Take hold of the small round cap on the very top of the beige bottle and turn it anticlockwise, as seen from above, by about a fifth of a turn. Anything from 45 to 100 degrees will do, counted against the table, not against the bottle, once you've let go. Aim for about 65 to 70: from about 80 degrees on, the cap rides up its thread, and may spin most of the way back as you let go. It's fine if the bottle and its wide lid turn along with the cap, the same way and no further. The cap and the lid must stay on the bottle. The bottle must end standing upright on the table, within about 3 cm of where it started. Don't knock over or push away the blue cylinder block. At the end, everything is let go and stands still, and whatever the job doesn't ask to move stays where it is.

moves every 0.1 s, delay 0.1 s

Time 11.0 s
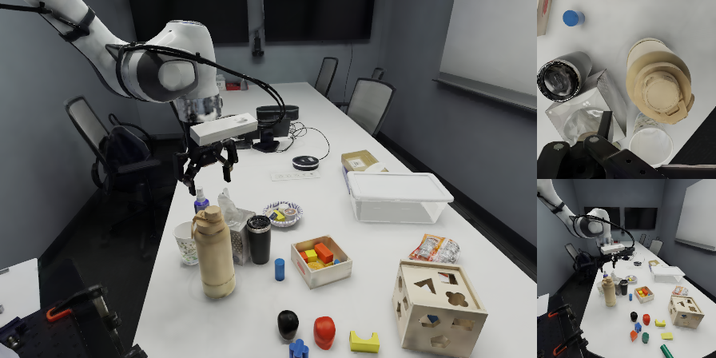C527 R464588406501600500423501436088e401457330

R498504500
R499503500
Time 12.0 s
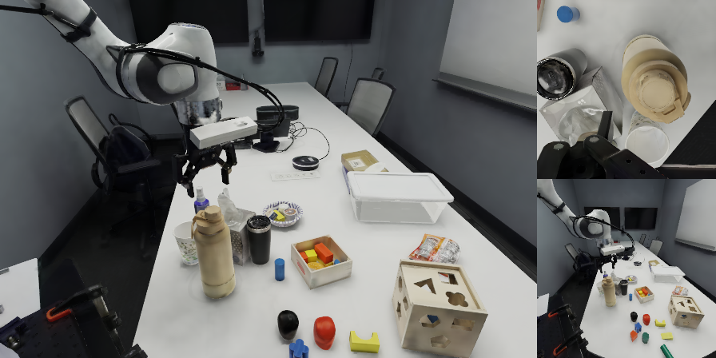C527 R463589406499600500424499435088e401457330

hold
hold
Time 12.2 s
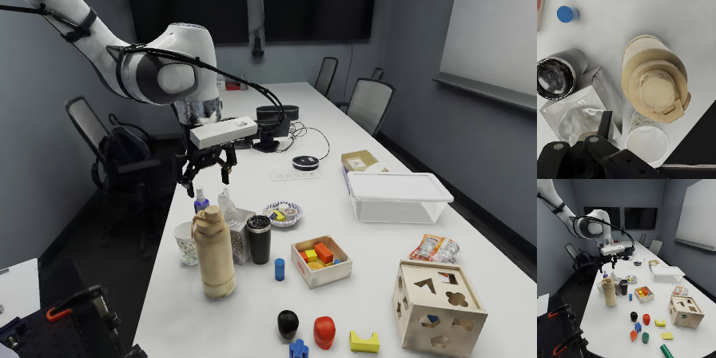C527 R463589406499600500424499435088e401457330

hold
hold
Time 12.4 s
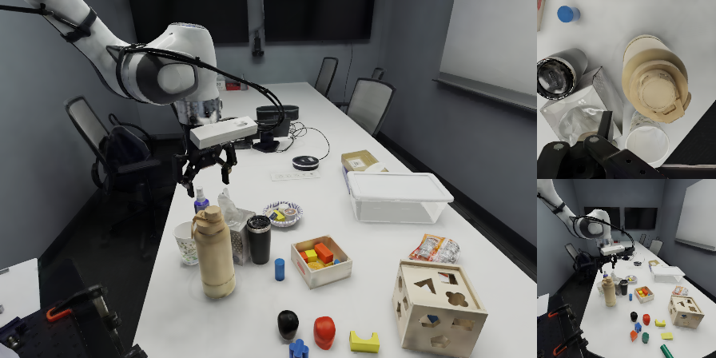C527 R463589406499600500424500435088e401457330

hold
hold
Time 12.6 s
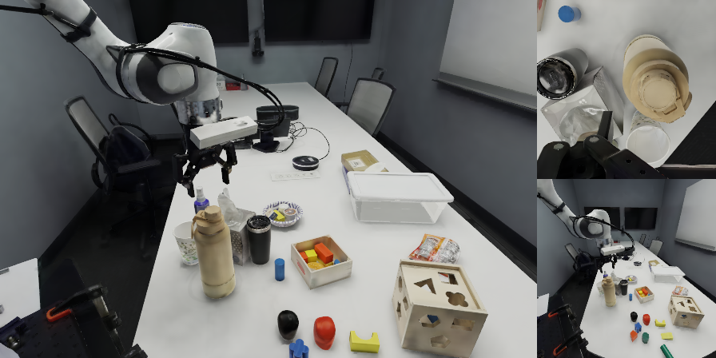C527 R463589406499600500424500435088e401457330

done
